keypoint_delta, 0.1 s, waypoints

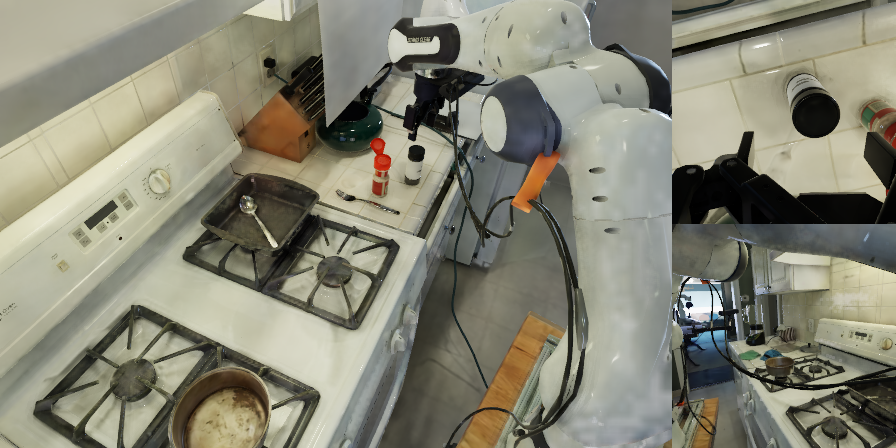R 221 628 947, 0 100 0, -66 0 -75, 83. Camera 783, 0 71 70, 100 0 0

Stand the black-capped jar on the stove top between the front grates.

R490520490498500496502500504
